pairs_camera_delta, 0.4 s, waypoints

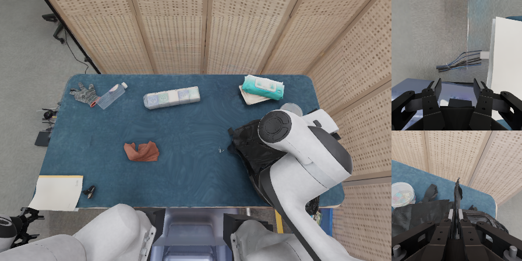R 382 47 585, 69 17 70, 29 82 -48, 6. L -625 379 694, -1 43 90, 0 -90 43, 50. Camera 851, 0 -36 -93

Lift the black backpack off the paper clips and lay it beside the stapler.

R: position x=+4 y=+37 z=+43 rotation rx=-3.3 ry=+0.2 rz=-0.6 grip=-6 | L: position x=+0 y=+0 z=+0 rotation rx=+0.1 ry=+0.2 rz=+0.0 grip=+1
